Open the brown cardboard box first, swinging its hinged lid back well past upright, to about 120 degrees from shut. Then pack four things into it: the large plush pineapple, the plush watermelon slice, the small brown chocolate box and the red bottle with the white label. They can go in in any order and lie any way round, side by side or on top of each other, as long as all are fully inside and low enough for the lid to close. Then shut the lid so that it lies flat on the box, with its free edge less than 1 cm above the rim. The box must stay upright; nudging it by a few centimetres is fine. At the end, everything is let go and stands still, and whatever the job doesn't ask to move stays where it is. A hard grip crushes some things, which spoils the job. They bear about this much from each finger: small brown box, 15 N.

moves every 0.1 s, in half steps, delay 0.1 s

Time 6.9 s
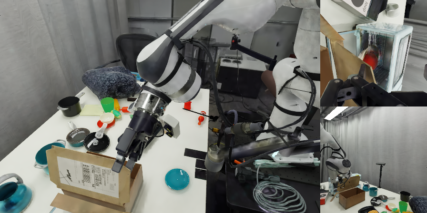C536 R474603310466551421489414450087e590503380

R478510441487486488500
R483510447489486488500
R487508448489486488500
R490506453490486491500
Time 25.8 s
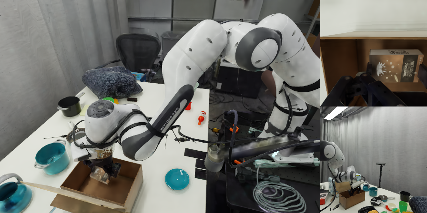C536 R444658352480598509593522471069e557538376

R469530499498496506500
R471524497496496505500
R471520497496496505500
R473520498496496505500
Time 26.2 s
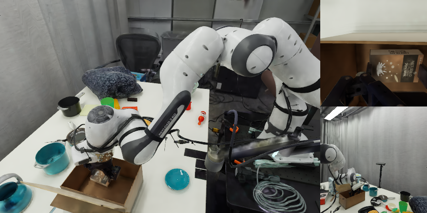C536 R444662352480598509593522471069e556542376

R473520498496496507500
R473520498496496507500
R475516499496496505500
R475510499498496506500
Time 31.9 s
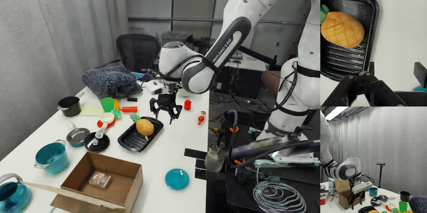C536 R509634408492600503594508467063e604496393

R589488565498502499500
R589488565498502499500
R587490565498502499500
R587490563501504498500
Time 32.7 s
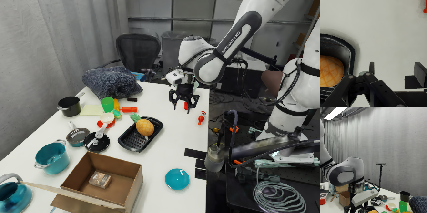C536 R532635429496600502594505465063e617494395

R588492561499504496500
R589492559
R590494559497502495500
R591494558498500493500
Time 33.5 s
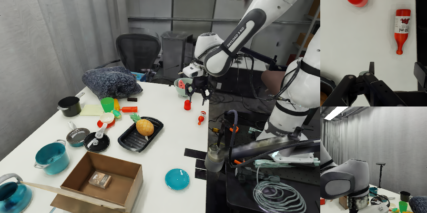C536 R553638446499600500593501463063e623493397

R548550534
R536554526
R524546518
R518540516
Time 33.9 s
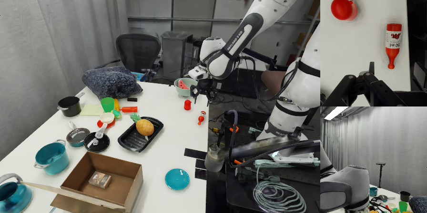C536 R559644450499600500593501463063e620494399

R513534512
R511530512
R511528512
R511526512
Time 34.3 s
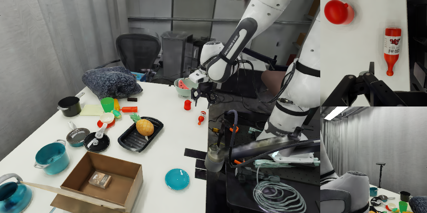C536 R560648450500600500593500464063e616495402

R511524512
R510522509
R508518509
R506514508
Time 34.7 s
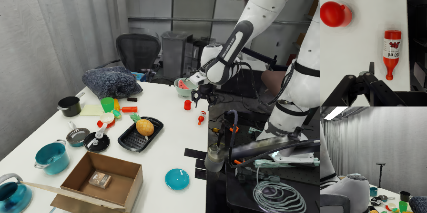C536 R561651451500600500593500464063e613495403

R506510508
R504506508
R504504508
R502504507
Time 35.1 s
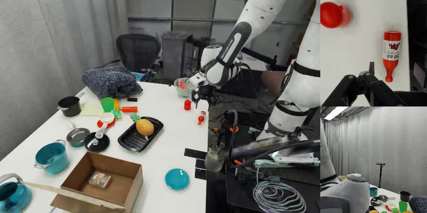C536 R561652451500600500593500463063e612496404

R502504507
R503502505
R501502503
hold
hold
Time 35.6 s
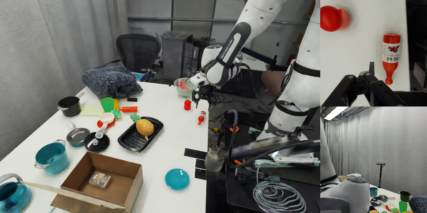C536 R562652452500600500593500463063e612496404

hold
hold
hold
hold
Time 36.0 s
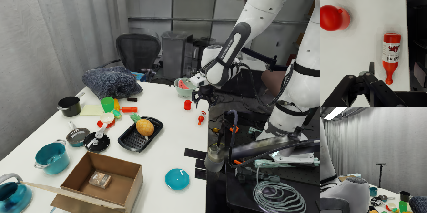C536 R562652452500600500593500463063e611496404

hold
hold
R501520498499504497500
R500542494
R500566494499504497500
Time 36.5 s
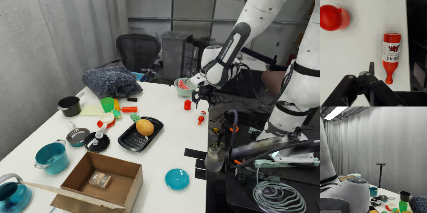C536 R562653452500600500592500462063e609497405

R500584494
R499582496
R498576499
R496552505
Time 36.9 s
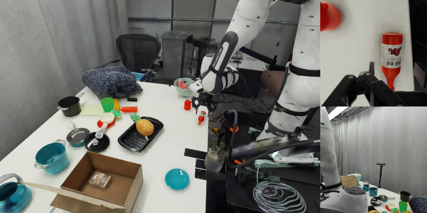C536 R562664450501600500592500461063e600501409

R496528507
R494512506
R492500504
R494498500499500504460
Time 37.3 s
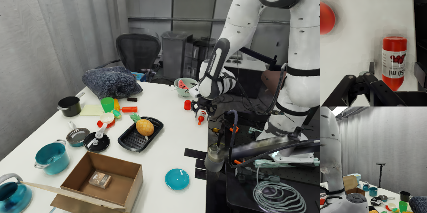C536 R562668451502600500592499461061e595504412

R496498499499500504460
R498498499499500502460
R500498500499500502460
R500498500500500500460
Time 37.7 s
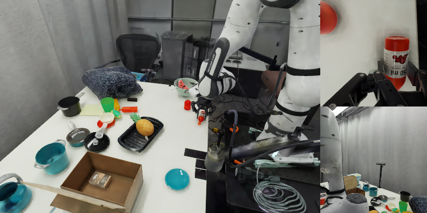C536 R562668451500600500592500461033e595504413

R499498497500500500467
R501498498500500500467
R501498498500500500468
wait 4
R501454498
R501410498
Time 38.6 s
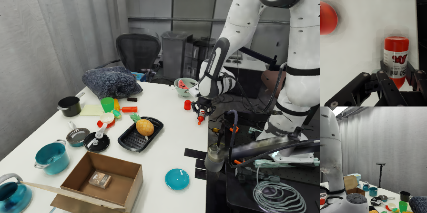C536 R562667451500600500592500461032e598502412

R502372494
R503346484
R508360475496504501490
R515386473496506501490
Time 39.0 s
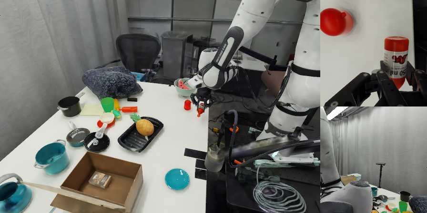C536 R560650454500600502593500463032e610497405

R516430476496506501490
R517466478
R517490484
R516500488497504495490
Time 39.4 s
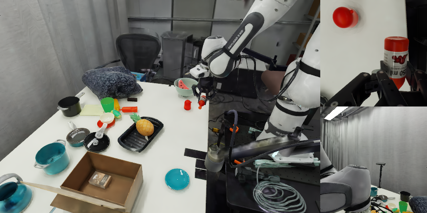C536 R560641452498600501593502462032e623493399

R516502490497504495490
R513502491499504496490
R511500493
R504498493
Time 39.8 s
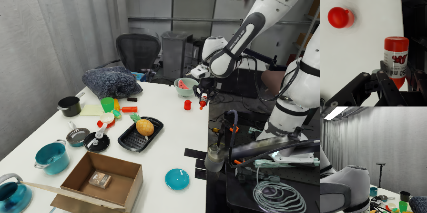C536 R562642451500600500592500461032e623493399

R501496496
R499496497
hold
hold
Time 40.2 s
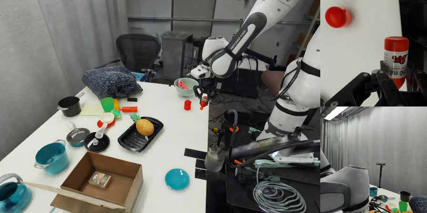C536 R562642451500600500592500460032e624493399

hold
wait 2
R491486489499504497490
R480474477497510497490
R460460460494518498490
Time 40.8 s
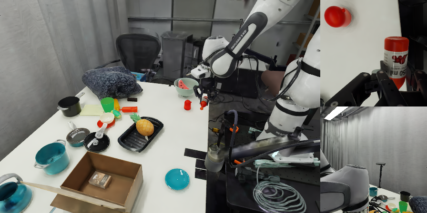C536 R561640449501600499591499458032e626493398

R443450449494522498490
R434448442494526498490
R428458434492528498490
R426470429492528498490
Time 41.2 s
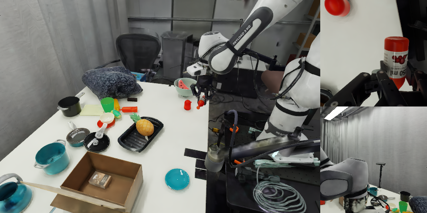C536 R554634440502600497585496447032e628493395

R426482429492528498490
R424490428490528497490
R424498428490528497490
R421502430490528497490
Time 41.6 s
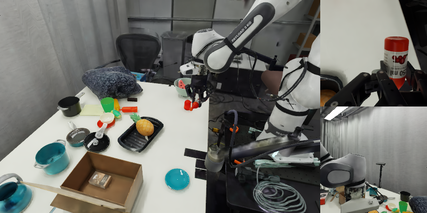C536 R545630429502600493577495436032e627492394

R419508429491528495490
R418512426490528493490
R418514428490528493490
R416516428489528495490
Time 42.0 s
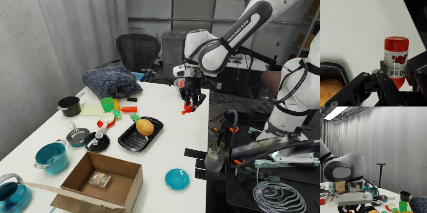C536 R536630419502600490568492427032e624493393

R414516427489528495490
R416516426489528495490
R415516423489528495490
R415516421489528495490
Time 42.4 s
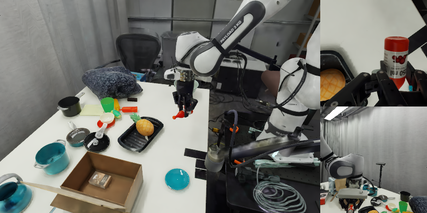C536 R525630408501599486556488418032e616494393

R415516421489526495490
R414516421488526492490
R414518421488528492490
R414518421487528494490
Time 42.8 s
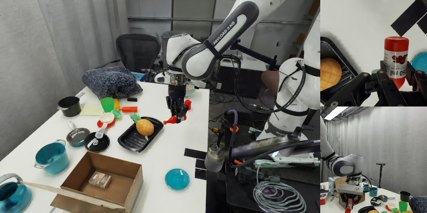C536 R517629398501599483546485412032e611495392

R414520419487528494490
R415520417487528494490
R415520417487528494490
R413520416487528494490
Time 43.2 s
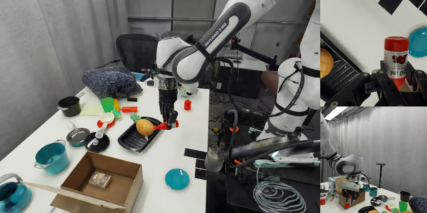C536 R506629386499598480532481407032e603497391

R413520415487528494490
R415522415487528494490
R415522415487528494490
R413522415487528494490
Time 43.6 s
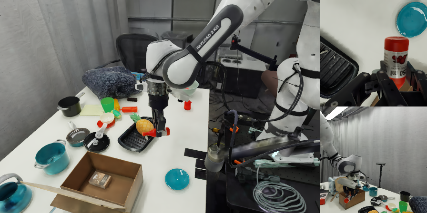C536 R497629377498597477520478405032e597499390

R413522415487528494490
R413522415487528494490
R414524413487528494490
R414524413487528494490
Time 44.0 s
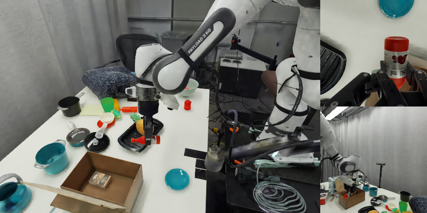C536 R488628366496597474507474404032e591502388

R412524412487528496490
R412526412487528496490
R412526414487528496490
R412528412487528496490
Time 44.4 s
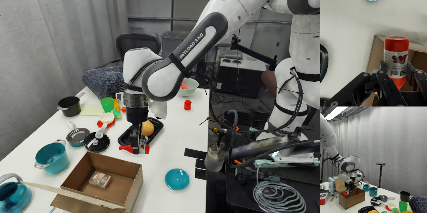C536 R478628355494596472494471404032e584506385

R410532411487530496490
R412534412487528496490
R417550416487526496490
R425568418487524496490
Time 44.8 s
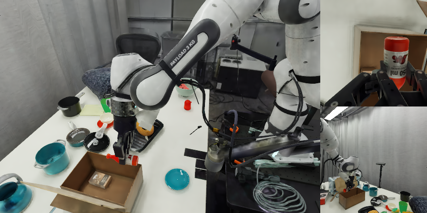C536 R468629343492595469480468407032e577513381

R440592431488518498490
R451610441492512500490
R461618450493510502490
R467620456493508502490
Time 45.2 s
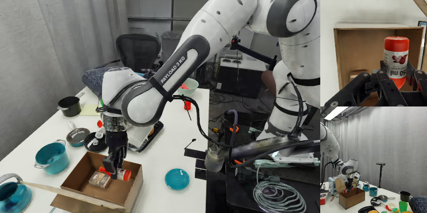C536 R464639336492594468475467409032e571519378

R473612460493506502490
R475600465493506502490
R476588470493504502490
R479568475493504502490
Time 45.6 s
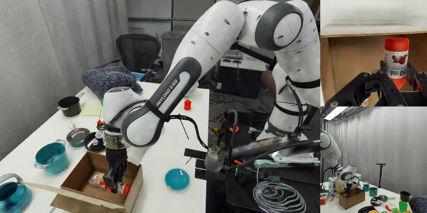C536 R464652333492595469474468409032e565526376

R479560479493504502490
R481554480492504504490
R481552481492504504490
R483550480492504504490
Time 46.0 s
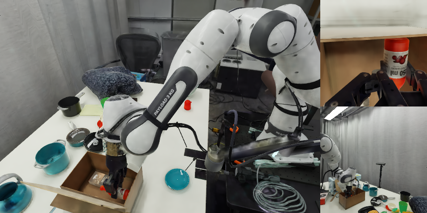C536 R463657332492595468474467409032e563529376

R484550483493504502490
R484544483493502502490
R484542485492502504490
R484544483492502504490
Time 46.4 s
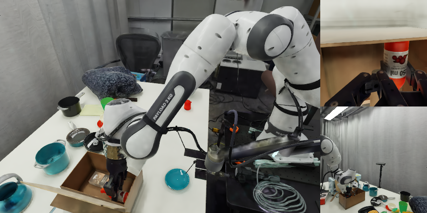C536 R463659331492594468474467409032e562531375

R486542483492502504490
R488538486492502504490
R485534487492502504490
R485530487492502504514
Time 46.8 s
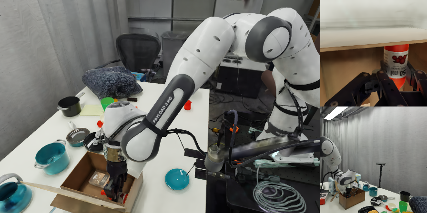C536 R463661331492594468473467409032e561532375

R485528489492502504511
R486528490494502505511
R490526493
R493520496
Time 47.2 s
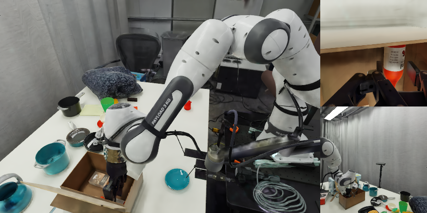C536 R462663329490594466473465410043e560533375

R494510498
R497504503
R500502506
R502500507
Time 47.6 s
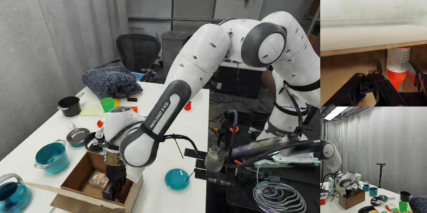C536 R461664329489593466473464411043e559535375

R503500503
R504500501
R504500499
R504500499
R504500499
R504500499
R504500499
R504500499
R504500501
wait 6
R504458514
R506416527
R505372537
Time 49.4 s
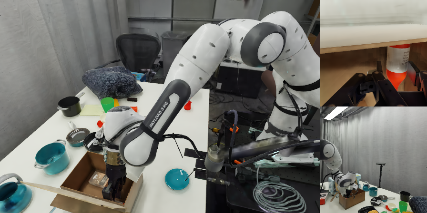C536 R461662330489593465473464411043e561533376

R507338544
R516336549
R522350551502500494500
R537388564502504492524
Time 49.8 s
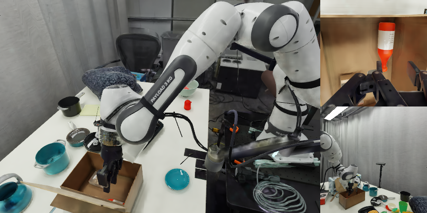C536 R459641335488593465475463411043e567523379

R547422577505506491524
R552448583505508491520
R554468588505508491511
R558478591505508491500
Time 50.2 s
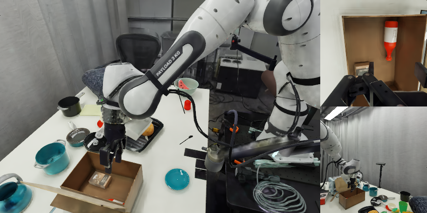C536 R463633348489594467471465411067e574515383

R558482591504506493500
R560482592506504494500
R558480591506504495500
R556480589506504495500
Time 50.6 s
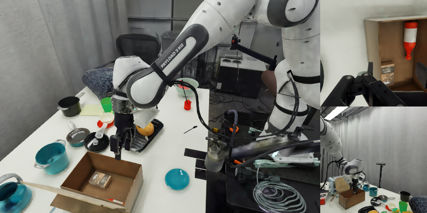C536 R470634362490595470467468411067e578511386

R556480589503504497500
R556480589503504497500
R554480588503504497500
R552480587503504497500
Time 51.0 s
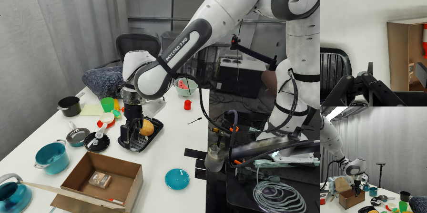C536 R477634375491596473464471411067e582508389

R551480587503504497500
R549480584505504497500
R551480587505504497500
R551480587503504497500
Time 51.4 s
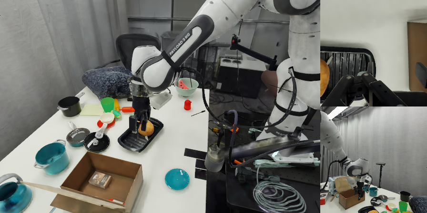C536 R482634387491596475461473412067e586505392

R551480587503504497500
R551480587503504497500
R551480587503504497500
R549480584503504497500
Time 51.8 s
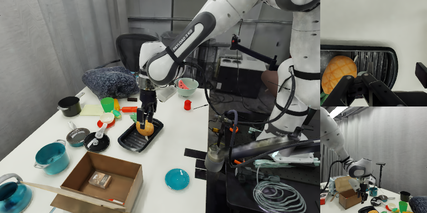C536 R489634403491597478458476413067e589503395

R549480584503504497500
R549480584503504497500
R548480582503504497500
R547480584503504497500
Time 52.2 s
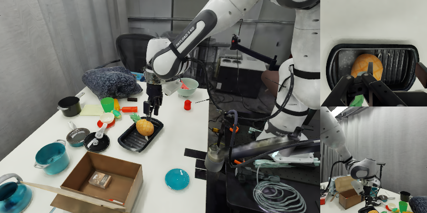C536 R495635414491598480455479413067e592502397

R547480584501504496500
R547480584501504496500
R547480584501504496500
R545482585503504497500
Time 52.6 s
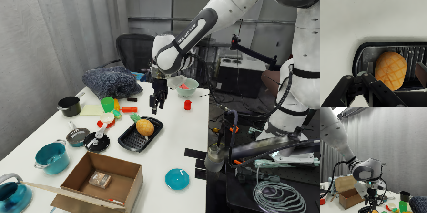C536 R502635429492598483452481414067e594501400

R545482583503504497500
R544482583503504497500
R545482583501506496500
R544480583501506496500
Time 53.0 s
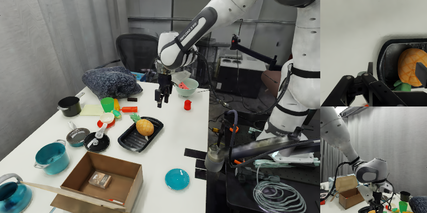C536 R508635443493599486449484416067e595501403

R543482584
R542482586503504497500
R540482586
R538482587503504497500
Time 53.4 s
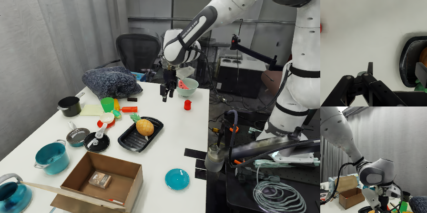C536 R515635456494599488446487417067e596501406

R535484588501504496500
R533484590501504496500
R530486593501504496500
R529490597504504495500
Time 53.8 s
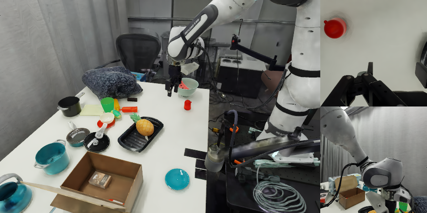C536 R521634466494599490444488418067e597501408

R528494599504504495500
R528496599504504495500
R527496601502504494500
R527496601502504494500
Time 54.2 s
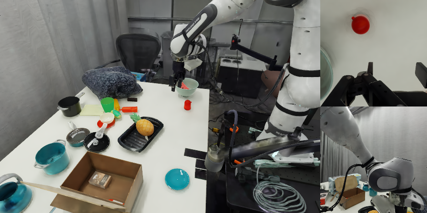C536 R527634479495600492441491420067e597503411

R529496603502506494500
R529496603504506495500
R529496601504504495500
R529498601502504494500
